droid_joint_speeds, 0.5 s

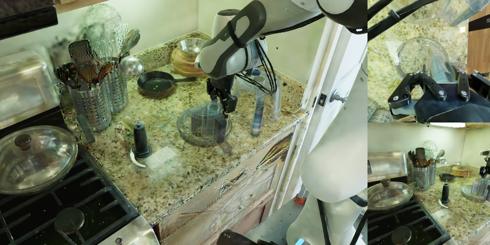R joints -5 0 -4 -144 1 144 -91, 458 -68 109, -1 1 -100, -99 15 1, 65. Camera -137 531 797, 60 -45 -66, -60 -80 0

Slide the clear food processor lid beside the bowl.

[0.03, 0.00, -0.03, 0.00, 0.00, 0.00, 0.00, 0.71]
